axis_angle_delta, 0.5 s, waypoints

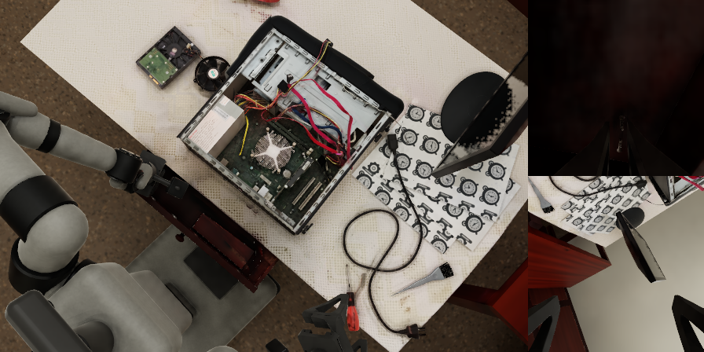R 279 -255 381, 77 3 -64, 30 87 40, 89. L 175 257 -51, 0 0 -100, -93 -36 0, 13. Camera 263 -69 1128, 11 11 -99, 72 -69 0

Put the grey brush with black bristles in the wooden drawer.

right gripper: 8.9
left position: 0.1 3.1 10.4; rotation: -0.37 0.86 -0.35 0.5; gripper: 2.6
